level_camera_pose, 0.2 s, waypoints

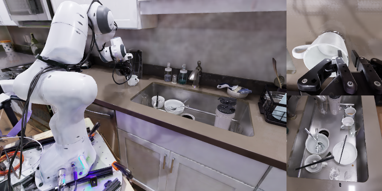R -134 437 1127, 20 97 16, -86 10 50, 26. Camera 486, 0 47 88, 100 1 0
R467609532520597516414510550026

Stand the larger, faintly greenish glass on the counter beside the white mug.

R467608532520597516414510550036
